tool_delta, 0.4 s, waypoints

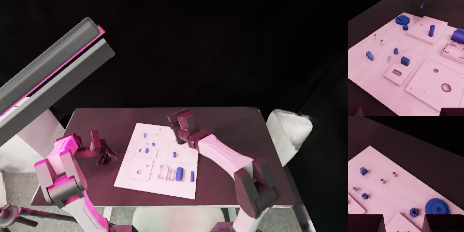R 15 753 502, -37 65 67, 87 -1 49, 10. L -296 806 428, 81 48 35, 40 0 -92, 28. Camera 882, -1 76 65, 100 1 0

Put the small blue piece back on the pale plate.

R476530509495492506490 L500500500500500500501
